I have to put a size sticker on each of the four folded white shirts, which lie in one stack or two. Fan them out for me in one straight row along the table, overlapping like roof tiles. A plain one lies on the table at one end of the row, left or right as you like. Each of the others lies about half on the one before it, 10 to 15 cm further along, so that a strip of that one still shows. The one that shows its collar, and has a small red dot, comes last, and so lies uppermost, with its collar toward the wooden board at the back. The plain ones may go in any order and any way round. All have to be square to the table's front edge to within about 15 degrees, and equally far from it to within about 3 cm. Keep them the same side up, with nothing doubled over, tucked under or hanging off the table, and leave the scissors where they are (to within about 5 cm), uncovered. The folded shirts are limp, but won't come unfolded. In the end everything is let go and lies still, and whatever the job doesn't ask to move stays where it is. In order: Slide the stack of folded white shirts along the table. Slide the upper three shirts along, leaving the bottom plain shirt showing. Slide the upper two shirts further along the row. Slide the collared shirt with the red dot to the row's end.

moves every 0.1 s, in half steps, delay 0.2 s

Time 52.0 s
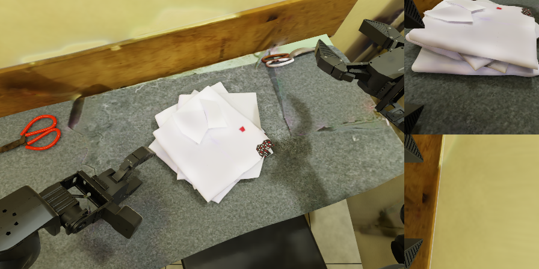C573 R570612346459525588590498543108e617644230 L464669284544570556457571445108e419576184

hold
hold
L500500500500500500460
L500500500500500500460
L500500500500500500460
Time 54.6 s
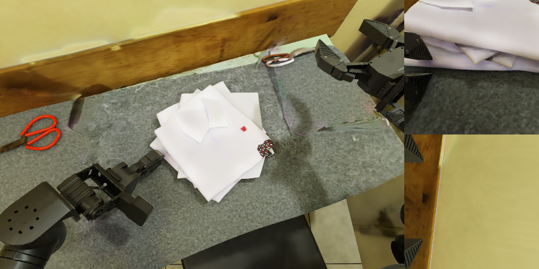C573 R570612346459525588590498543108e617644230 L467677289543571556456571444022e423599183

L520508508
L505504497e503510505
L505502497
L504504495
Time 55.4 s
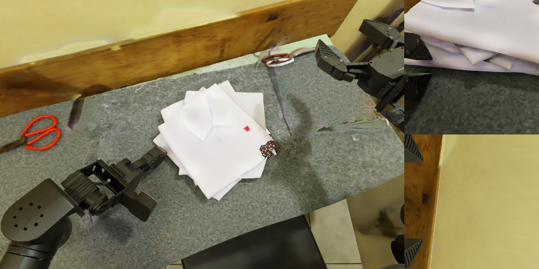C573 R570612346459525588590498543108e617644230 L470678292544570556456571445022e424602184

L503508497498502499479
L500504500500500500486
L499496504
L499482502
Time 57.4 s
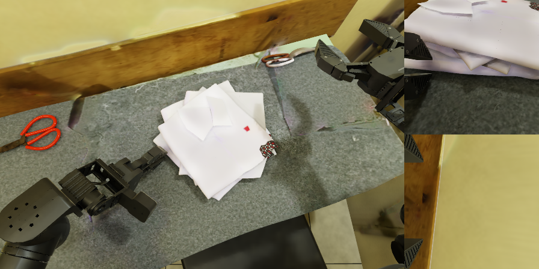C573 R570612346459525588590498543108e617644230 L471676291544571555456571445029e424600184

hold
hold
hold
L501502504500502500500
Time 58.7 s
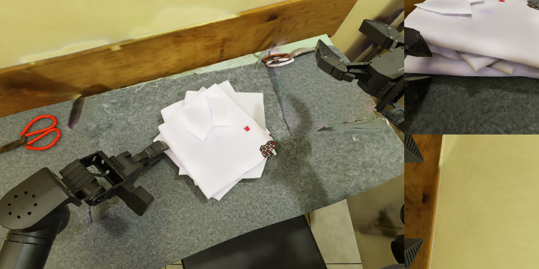C573 R570612346459525588590498543108e617644230 L471676294548570553453571448032e426606188

L503502505
L503502505
L503502505
L503502505
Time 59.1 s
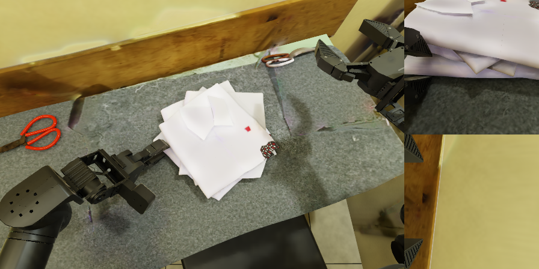C573 R570612346459525588590498543108e617644230 L472677295548570553453571448032e426607189

L503500505
L503500505
L503500505
L503502505
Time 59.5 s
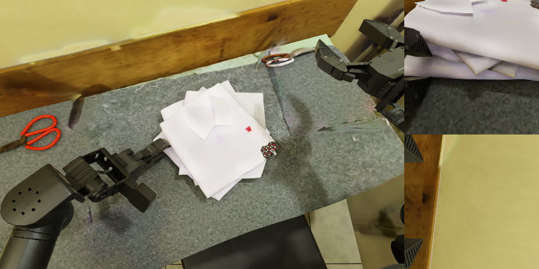C573 R570612346459525588590498543108e617644230 L473677296548570553452571448032e427608190

L503502505
L501502503
hold
hold
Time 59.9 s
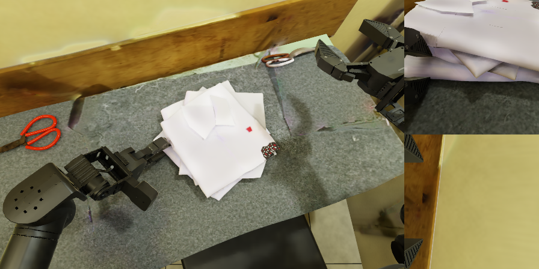C573 R570612346459525588590498543108e617644230 L473677297548570553453571448032e427609190

hold
L499502502
L501504503
L501504503
hold
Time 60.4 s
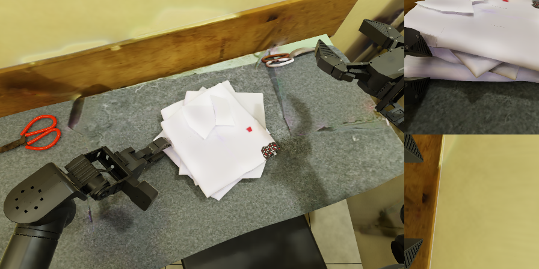C573 R570612346459525588590498543108e617644230 L473677297548571553452571448032e427609191

hold
hold
hold
L500502500500502500468
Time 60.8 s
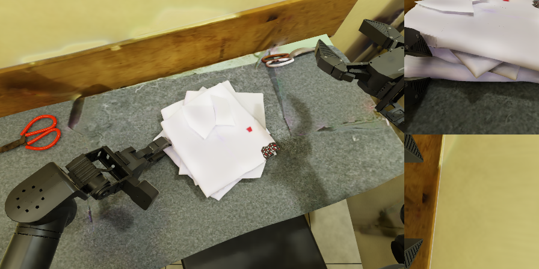C573 R570612346459525588590498543108e617644230 L473677297548570553452571448032e427609191

L500504500500502500468
L502500501500500500477
L501502498498500499483
L501488496498500499483
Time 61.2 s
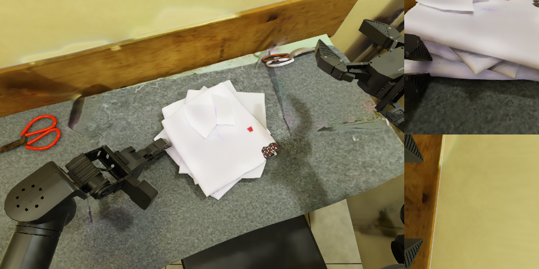C573 R570612346459525588590498543108e617644230 L473677298548570553452571448019e427609191

L501474498500500500483
L501480498
L500492500500502500484
L500496500500500500485
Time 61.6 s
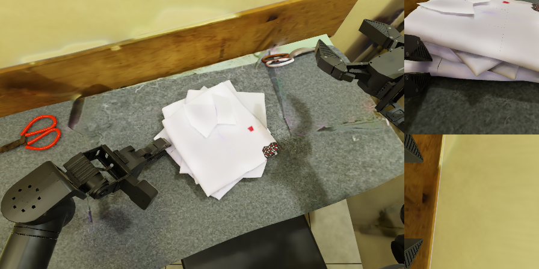C573 R570612346459525588590498543108e617644230 L473675297547571552452571448017e427608191

L499496504501500498485
L499496502
L499496504
L501496503
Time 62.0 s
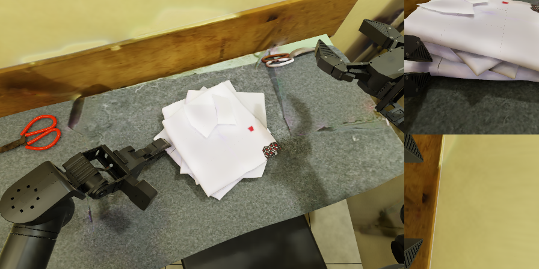C573 R570612346459525588590498543108e617644230 L473675297548571552452571448016e427608191

L499496502
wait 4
L510500509500506500490
L517500518500512500490
L523500522500514500490
L521500521500514500490
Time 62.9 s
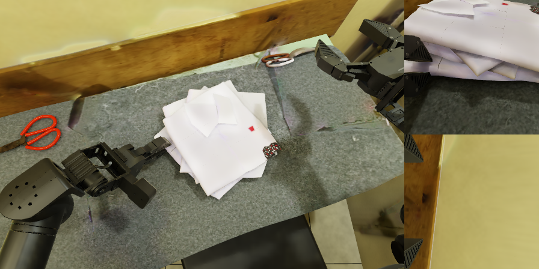C573 R570612346459525588590498543108e617644230 L475674299550571550450571450016e428610194

L523502522500514500490
L516502515500510500490
L517502512500510500490
L521504513499512502490
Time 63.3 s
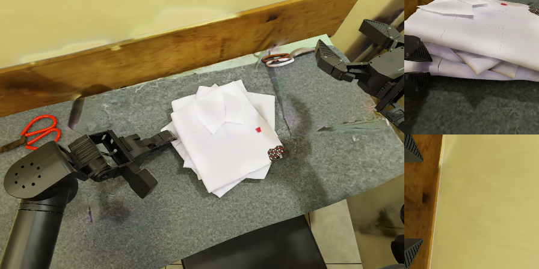C573 R570612346459525588590498543108e617644230 L479674303555570546446571455016e430614202

L529502515499512502490
L529502515500512500490
L527502513500514500490
L517502507500510500490
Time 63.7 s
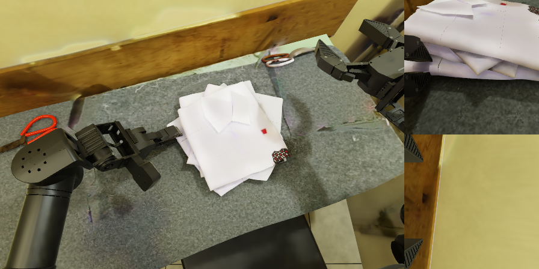C573 R570612346459525588590498543108e617644230 L483674306558571541442571459016e432615209

L517502505500508500490
L523504507499510502490
L532504510499512502490
L531504510498512499490
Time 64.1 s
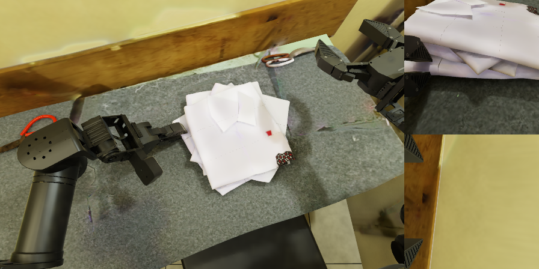C573 R570612346459525588590498543108e617644230 L487674308560571537440571463016e435616215

L529504507498512499490
L528504505499510502490
L529502503499508502490
L527504500500508500490
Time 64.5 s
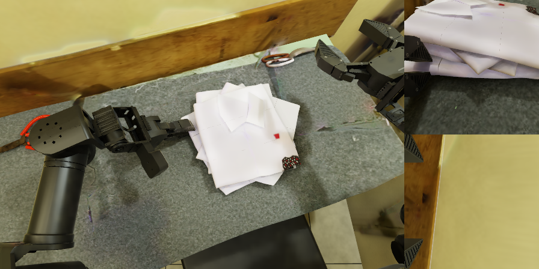C573 R570612346459525588590498543108e617644230 L492674310563571533437571468016e438617221

L527504500500508500490
L523504499498508499490
L521502500498508499490
L517504499
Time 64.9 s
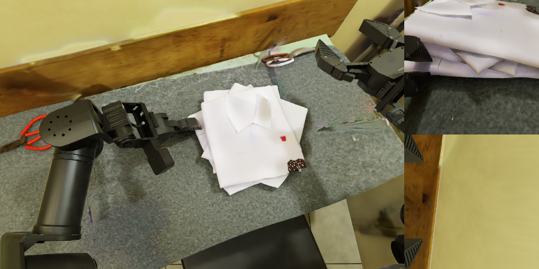C573 R570612346459525588590498543108e617644230 L497674311565570530436571471016e440617225

L516504497
L516504495499504502490
L519504493
L518504495
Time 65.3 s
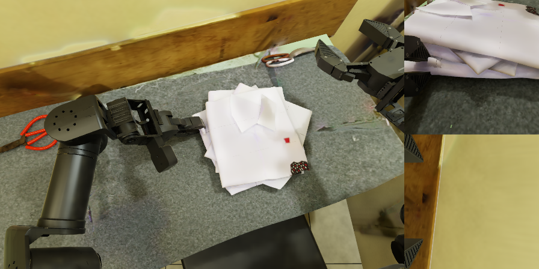C573 R570612346459525588590498543108e617644230 L499674311565571528435571472015e441617227

L516504497
L514504494500504500490
L515506492
L513506493
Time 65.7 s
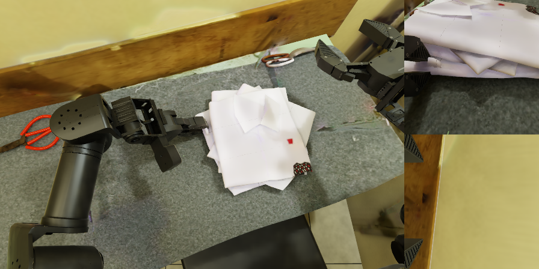C573 R570612346459525588590498543108e617644230 L502674311565571528435571473015e442617227

L513504493
L513506493
L513506493
L511506493498504499490
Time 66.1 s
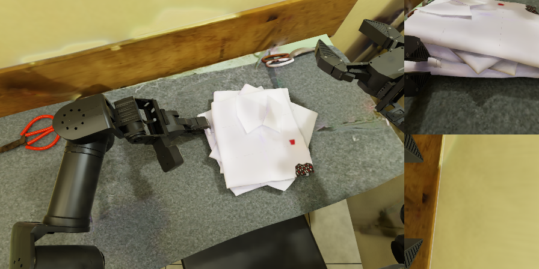C573 R570612346459525588590498543108e617644230 L503673311565571528434571474015e442618227

L511506493
L510504495
L510502495
L512502495
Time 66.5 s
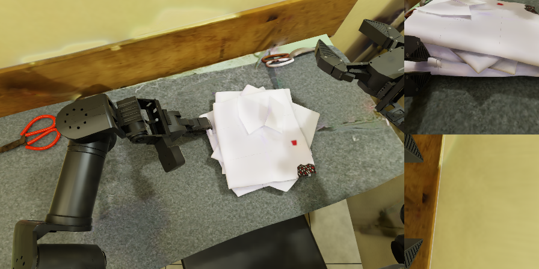C573 R570612346459525588590498543108e617644230 L504674311566571527434571474015e442618228

L512504495
L513506493
L511506493
L510506495498504499490
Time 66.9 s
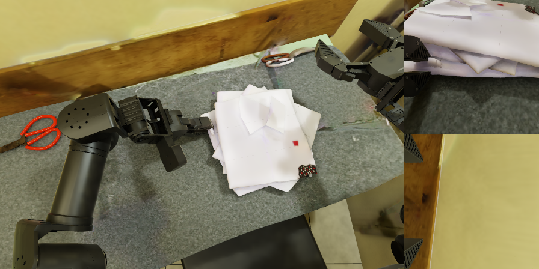C573 R570612346459525588590498543108e617644230 L505673311566571527434571474015e443618228

L508504494
L506502495
L503504497
L503504497
